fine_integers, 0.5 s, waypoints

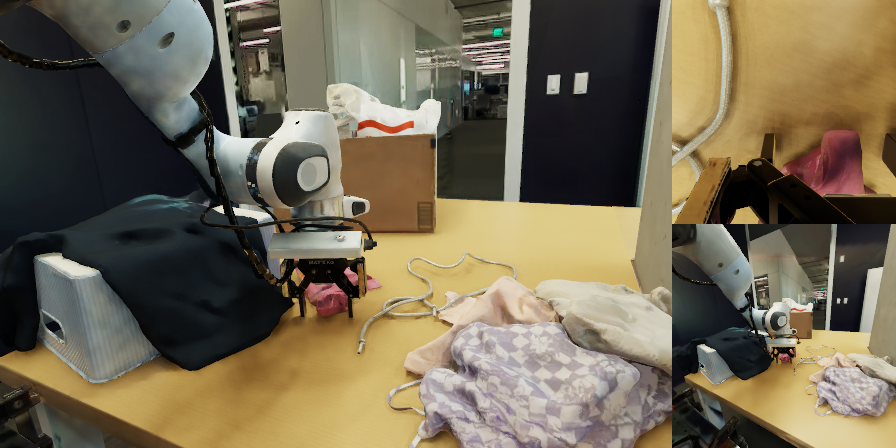R 739 -49 5, 4 1 -100, -42 91 -1, 80. Camera 190 -442 359, 80 53 -27, 53 -84 -6
73872,-4921,474,-6658,30308,39,8018

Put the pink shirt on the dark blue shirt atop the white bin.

74469,-5121,1082,-6594,30208,-74,7970
